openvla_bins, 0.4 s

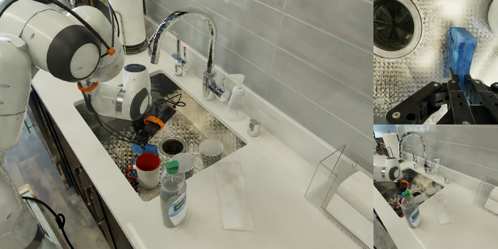R -161 78 1226, -1 73 68, -51 58 -63, 11. Camera 798, 0 -73 -68

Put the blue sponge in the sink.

128 135 134 128 128 128 0
